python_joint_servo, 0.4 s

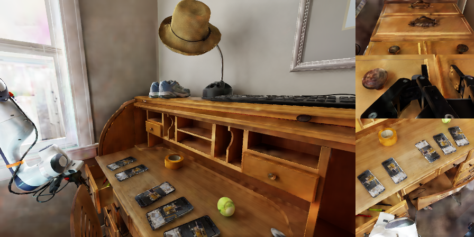R joints 61 62 -28 -119 -10 193 74, 517 272 51, 42 -9 -90, 23 97 1, 33. Camera 232 -642 638, 78 60 -19, 61 -79 0
arm.servo_j([1.069, 1.087, -0.490, -2.079, -0.180, 3.360, 1.284])
arm.gripper.move(0.033)

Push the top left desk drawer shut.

arm.servo_j([1.011, 1.219, -0.542, -1.884, -0.160, 3.350, 1.252])
